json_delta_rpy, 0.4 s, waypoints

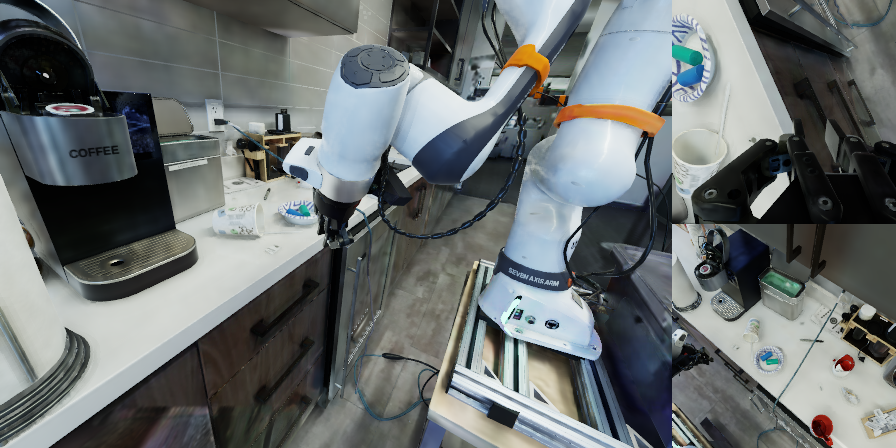R 369 235 86, 39 -39 -83, -75 39 -53, 26. Camera 103 649 334, 46 -79 -41, -84 -53 7

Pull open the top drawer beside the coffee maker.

{"arm": {"position": {"x": 14.7, "y": 50.4, "z": -114.3}, "rotation": {"roll": -6.6, "pitch": 2.4, "yaw": 24.0}}}
